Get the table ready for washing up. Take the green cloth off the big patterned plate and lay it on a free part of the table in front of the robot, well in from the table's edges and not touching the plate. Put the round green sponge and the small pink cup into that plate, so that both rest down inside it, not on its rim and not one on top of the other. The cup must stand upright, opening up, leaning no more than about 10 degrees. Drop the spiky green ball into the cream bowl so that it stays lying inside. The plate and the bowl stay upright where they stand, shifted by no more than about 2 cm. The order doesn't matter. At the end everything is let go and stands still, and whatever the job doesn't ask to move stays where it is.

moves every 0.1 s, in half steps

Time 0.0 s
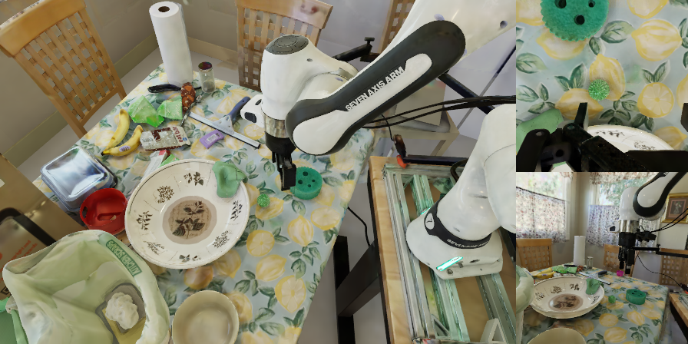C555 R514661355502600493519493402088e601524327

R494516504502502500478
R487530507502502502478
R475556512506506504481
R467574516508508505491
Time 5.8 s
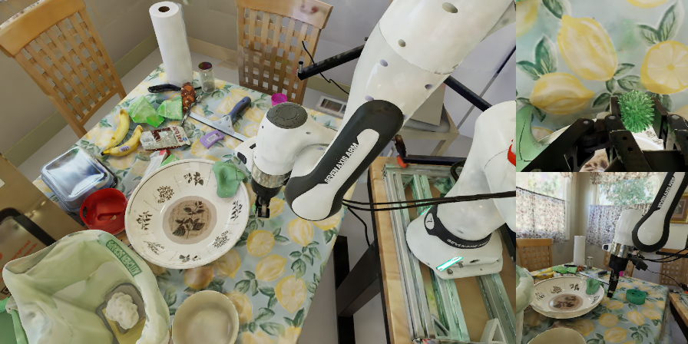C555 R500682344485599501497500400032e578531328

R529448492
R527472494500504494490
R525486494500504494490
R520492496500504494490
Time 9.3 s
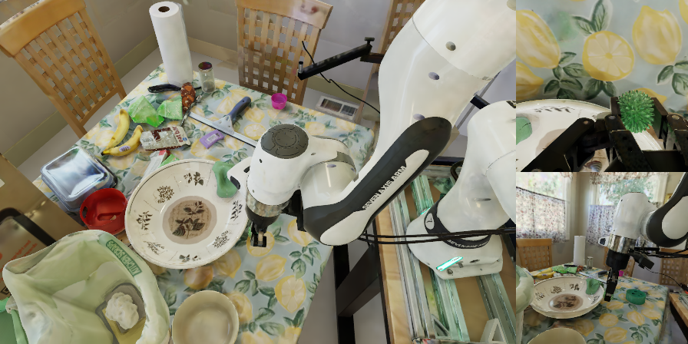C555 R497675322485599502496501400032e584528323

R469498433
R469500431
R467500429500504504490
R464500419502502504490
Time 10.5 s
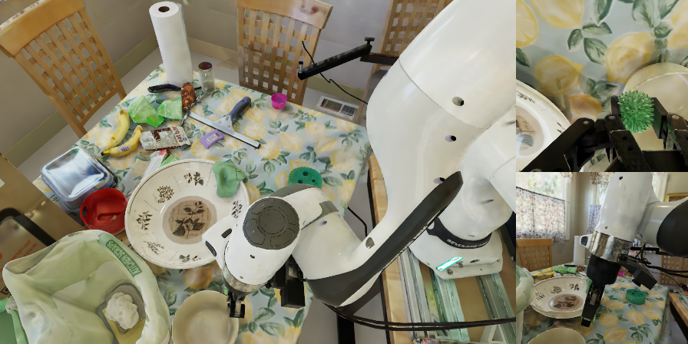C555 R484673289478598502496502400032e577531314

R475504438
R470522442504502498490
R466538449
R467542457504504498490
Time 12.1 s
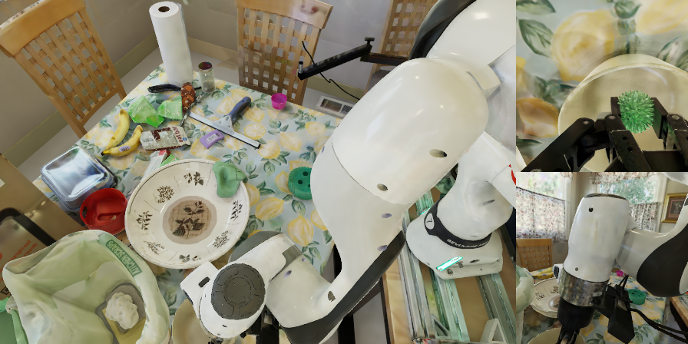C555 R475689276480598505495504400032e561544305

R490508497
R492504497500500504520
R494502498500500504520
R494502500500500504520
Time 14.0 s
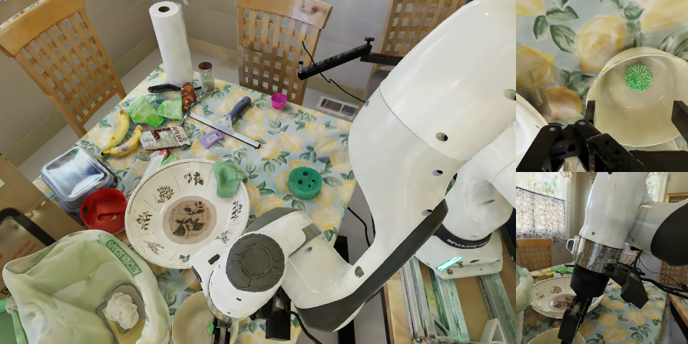C555 R480675282478597504489502401079e572534310

R600482586497508484514
R598490586497508484500
R594492583495508484500
R592490583495508486500
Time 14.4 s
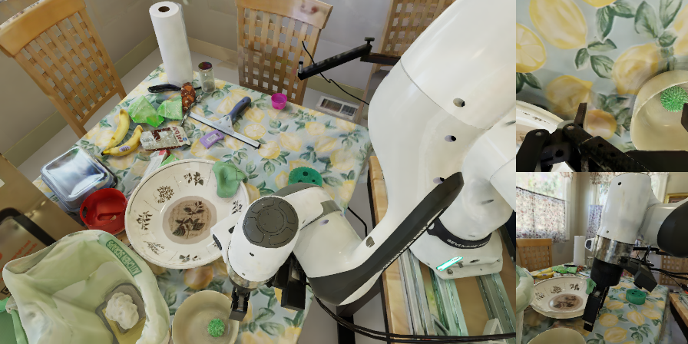C555 R490675294484599504483501401088e578531315

R590490581495508486500
R590488581495508486500
R590488581495510486500
R590488581495510486500
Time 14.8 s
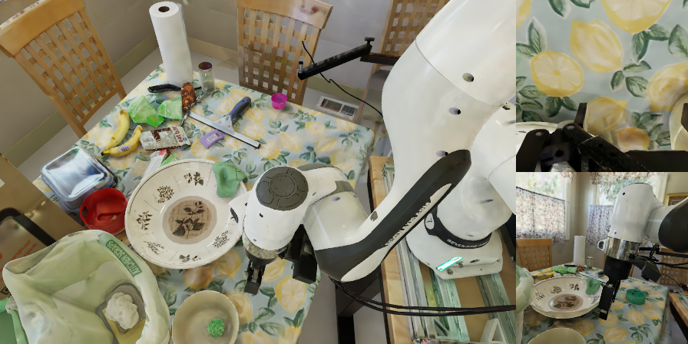C555 R499676306489599503476500403088e583528319

R590490581495508486500
R590490581493508485500
R588490579493508487500
R586490577493508487500
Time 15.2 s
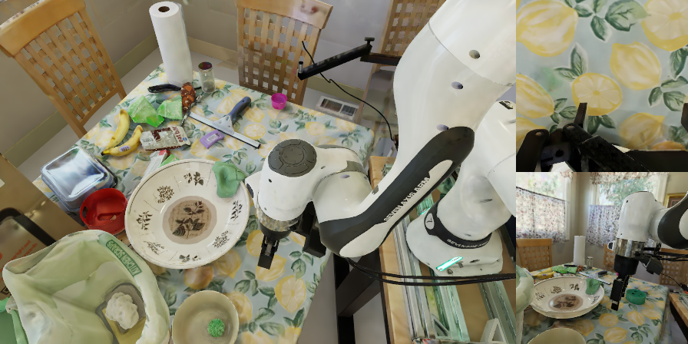C555 R508677319494600502470500405088e588526322

R586488577493508487500
R587488573491508487500
R587488573491510487500
R587490571491510487500
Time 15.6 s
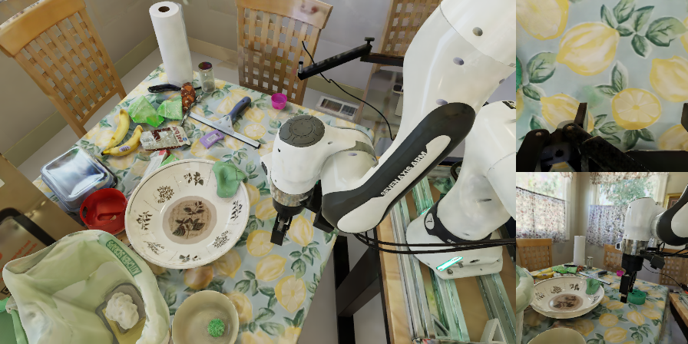C555 R517678331499600501463501407088e593525325

R585490569491508487500
R583490568491508487500
R583490568491508489500
R581490566489508489500
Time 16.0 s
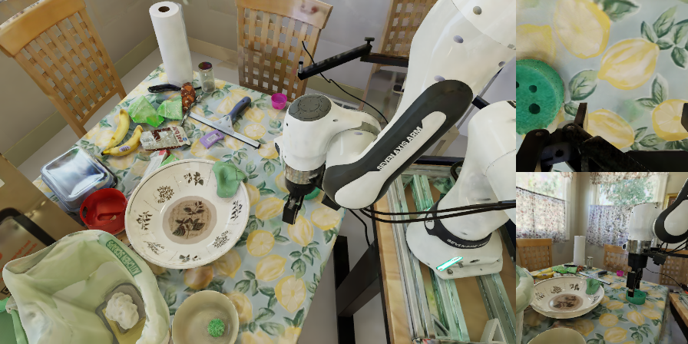C555 R526678344504600499457501410088e596525328

R581492566489508489500
R581492566491508489500
R579492564491508489500
R561490541493504491500
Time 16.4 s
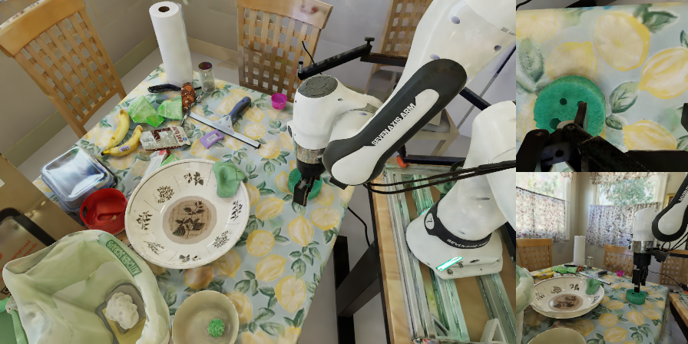C555 R535679355509600496450501413088e599524330

R556490534492502493500
R552490530492500493500
R552490530492500493500
R548490528492500493500
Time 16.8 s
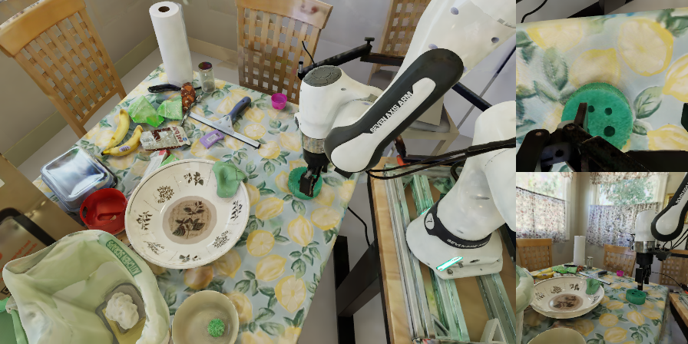C555 R540679361511599495448502415088e600524332

R542488523492500493500
R537488517492498495500
R531488512492498495500
R527488512492498495500
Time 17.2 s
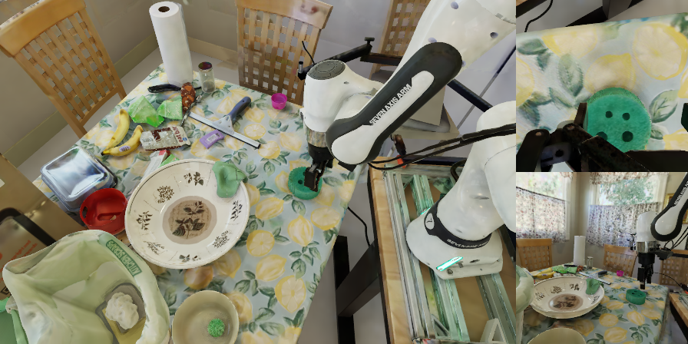C555 R544680365513599494445502416088e600524333

R525488510492498495500
R525488512494496496500
R523490512494496496500
R522490506494496498500
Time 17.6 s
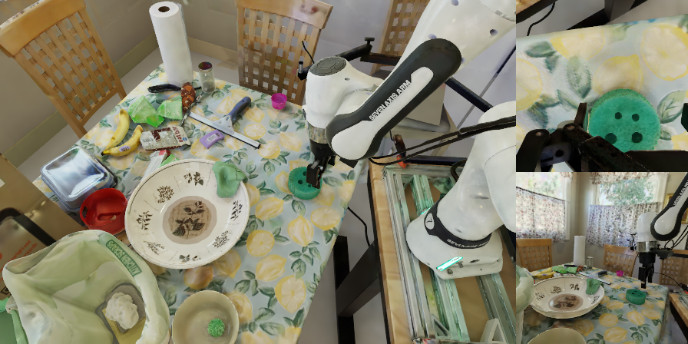C555 R546679367513599493444502417088e601524333

R518490501494496498500
R516490499494494498500
R514490497494494498500
R514490497494494498500
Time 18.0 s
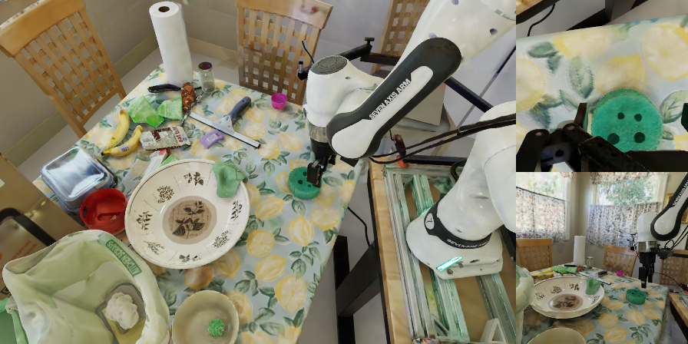C555 R546679368514599493444502417088e601524333

R514490497494494498500
R510490497494496498500
R504490496
R500492494
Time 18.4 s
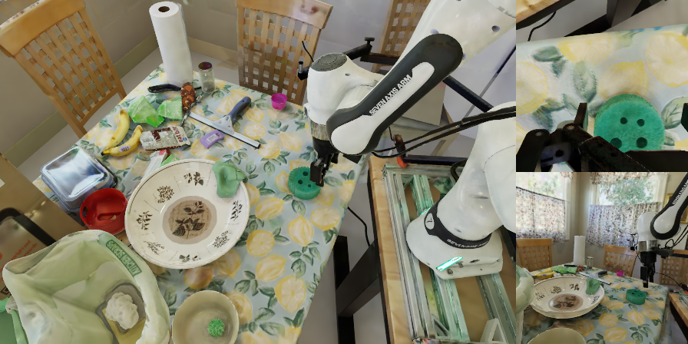C555 R548679368515598491446501416088e602524333

R498496494
R498498494
R498502494
R498502496
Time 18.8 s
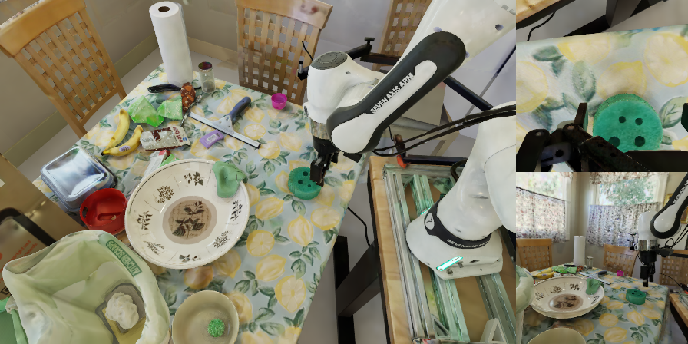C555 R548678368515598491447500415088e603524333

R500502496
R500502496
hold
hold
